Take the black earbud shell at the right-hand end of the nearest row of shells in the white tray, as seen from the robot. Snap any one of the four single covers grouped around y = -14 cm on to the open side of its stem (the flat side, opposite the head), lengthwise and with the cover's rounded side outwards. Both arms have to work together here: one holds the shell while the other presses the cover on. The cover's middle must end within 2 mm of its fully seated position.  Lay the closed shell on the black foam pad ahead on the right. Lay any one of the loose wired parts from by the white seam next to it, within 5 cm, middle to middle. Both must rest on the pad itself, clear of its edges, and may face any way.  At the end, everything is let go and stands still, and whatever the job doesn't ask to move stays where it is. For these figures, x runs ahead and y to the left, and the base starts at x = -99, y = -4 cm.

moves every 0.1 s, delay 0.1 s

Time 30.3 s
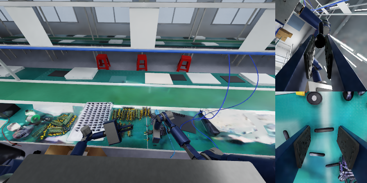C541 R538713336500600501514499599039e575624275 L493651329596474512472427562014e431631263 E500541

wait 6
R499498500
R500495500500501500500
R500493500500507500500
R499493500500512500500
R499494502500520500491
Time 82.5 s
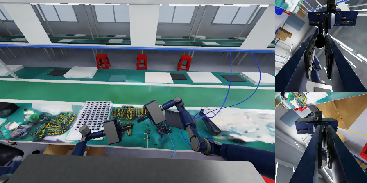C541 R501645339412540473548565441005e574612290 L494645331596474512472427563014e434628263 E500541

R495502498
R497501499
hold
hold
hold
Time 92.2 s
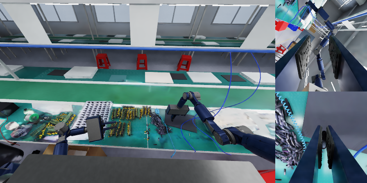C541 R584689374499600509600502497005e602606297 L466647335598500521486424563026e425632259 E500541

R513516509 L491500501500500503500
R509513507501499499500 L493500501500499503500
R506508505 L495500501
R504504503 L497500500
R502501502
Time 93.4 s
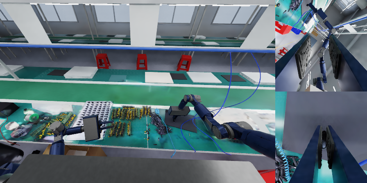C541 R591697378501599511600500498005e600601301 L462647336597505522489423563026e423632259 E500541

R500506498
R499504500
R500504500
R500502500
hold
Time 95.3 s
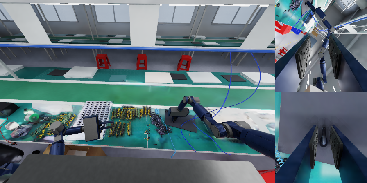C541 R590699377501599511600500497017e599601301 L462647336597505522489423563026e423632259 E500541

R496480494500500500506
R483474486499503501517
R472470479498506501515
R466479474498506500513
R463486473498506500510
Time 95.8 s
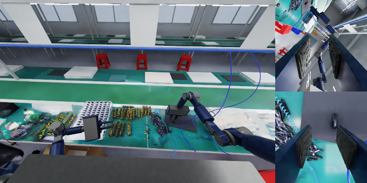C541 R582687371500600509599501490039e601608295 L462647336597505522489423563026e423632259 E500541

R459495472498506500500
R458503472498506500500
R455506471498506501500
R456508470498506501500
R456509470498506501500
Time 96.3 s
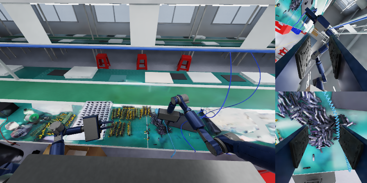C541 R559687356501600505597501477045e591614289 L462647336597505522489423563026e423632259 E500541

R457508471498507500500
R457508471498506500500
R457509471498506501500
R465511478498505501500
R473514484499503500500
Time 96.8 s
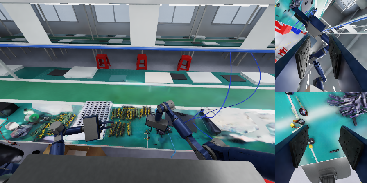C541 R536691342500600502594501465045e578618283 L462647336597505522489423563026e423632259 E500541

R482512489
R488510492499501501500
R492507495
R496504497
R498502499
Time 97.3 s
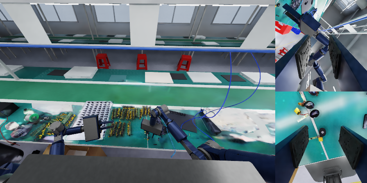C541 R528697337499600501593501462045e573618281 L462647336597505522489423563026e423632259 E500541

hold
hold
hold
R500501500
R500503500
R500507499500500499485
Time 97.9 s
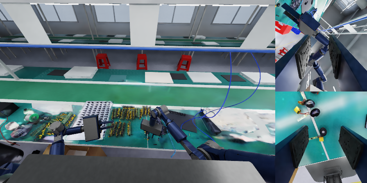C541 R528698337499600501593501462045e572618280 L462647336597505522489423563026e423632259 E500541

R500511499500501499485
R500511500500501500487
R500510500500500500490
R500508500500500500495
R500506500
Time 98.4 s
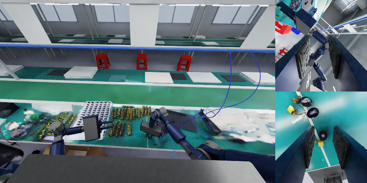C541 R528703337500600501592500461026e571618280 L462647336597505522489423563026e423632259 E500541

R500505500
R500504500
R500503500
hold
R500500500500500500484
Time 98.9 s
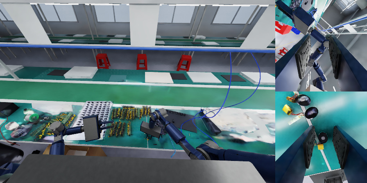C541 R528705337500600501592500461026e571618280 L462647336597505522489423563026e423632259 E500541

R500500500500500500484
R500500500500499500493
hold
hold
hold
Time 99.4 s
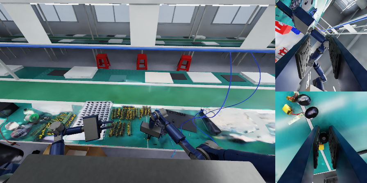C541 R528705337500600501592500461013e571618280 L462647336597505522489423563026e423632259 E500541

R500500500500500500506
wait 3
R500497500
R500494500
R502487501
R503481502500498500500
R518475513501493499500
R531471522502490499500
R540477526502489499500
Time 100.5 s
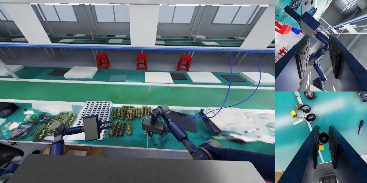C541 R533696340501600501595500469013e576618282 L462647336597505522489423563026e423632259 E500541

R545486527502488499500
R549493528502488500500
R552498527502488499500
R551499527502488499500
R552499527502489499500
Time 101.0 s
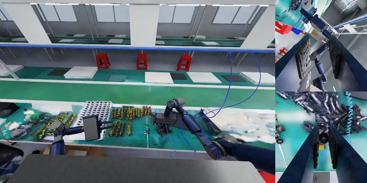C541 R558691354501600505600499492013e592616288 L462647336597505522489423563026e423632259 E500541

R552499527502489499500
R552499527502488499500
R548501526502489499500
R544503524502489500500
R535508520501493500500
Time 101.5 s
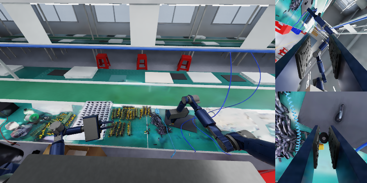C541 R585691367501600509599497516013e606610292 L462647336597505522489423563026e423632259 E500541

R527512517501497499500
R519511513501497500500
R514509510
R509507506
R504503504500499500500
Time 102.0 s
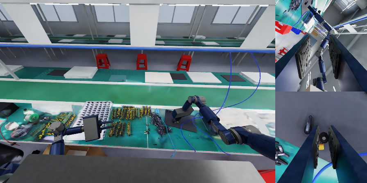C541 R598697374501599511598497522013e608605297 L462647336597505522489423563026e423632259 E500541

R502501502
hold
hold
hold
R500501500
R500503500
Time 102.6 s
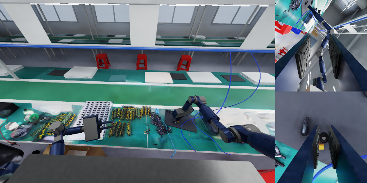C541 R598697375501599511597497523013e607603298 L462647336597505522489423563026e423632259 E500541

R500506500
R501508500
R501508499
R501507499
R500506500
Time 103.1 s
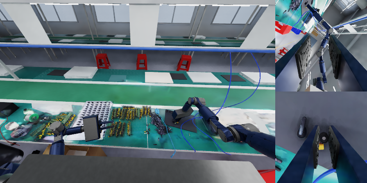C541 R599701375501599511597497523013e606603298 L462647336597505522489423563025e423632259 E500541

R500505500
R500503500
R500502500
R500502500
hold
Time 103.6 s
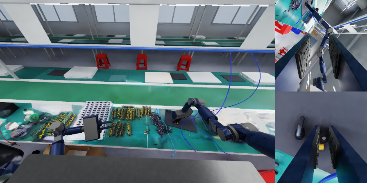C541 R599703375501599511597497523013e605602299 L462647336597505522489423563025e423632259 E500541

R500500500500500500514
R500500500500500500509
hold
hold
hold
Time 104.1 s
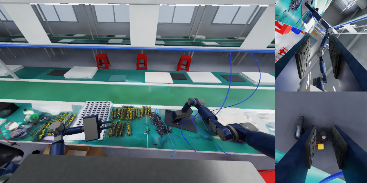C541 R599703375501599511597497523023e605602299 L462647336597505522489423563025e423632259 E500541

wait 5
R500496499
R500492499
R501485496500500500506
R501477495500500500506
R500470491500500500531
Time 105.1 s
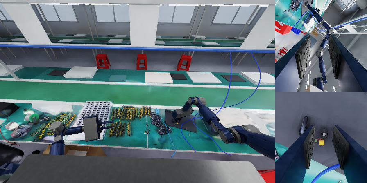C541 R599698375501599511597497523026e608604297 L462647336597505522489423563025e423632259 E500541

R501467486500500500529
R502472486500500500526
R501477490500500500519
R500485493500500500511
R501491496500500499507
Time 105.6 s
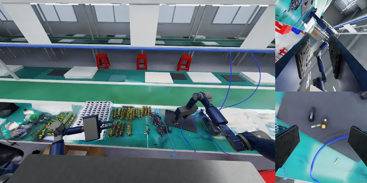C541 R598683369500599511597497523076e616608291 L462647336597505522489423563025e423632259 E500541

R501496498
hold
hold
hold
hold
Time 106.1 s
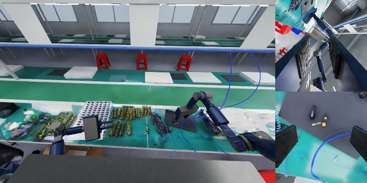C541 R598682368501599511597497523080e617608291 L462647336597505522489423563025e423632259 E500541

hold
hold
hold
hold
hold
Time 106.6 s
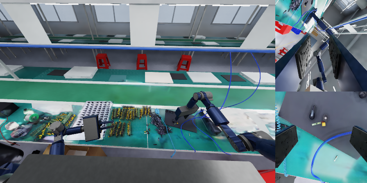C541 R598682368501599511597497523080e617608291 L462647336597505522489423563025e423632259 E500541

hold
hold
hold
hold
hold
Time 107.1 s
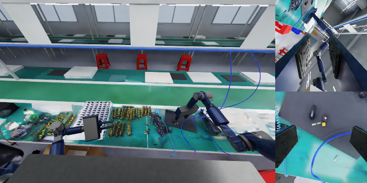C541 R598682368501599511597497523080e617608291 L462647336597505522489423563025e423632259 E500541

done
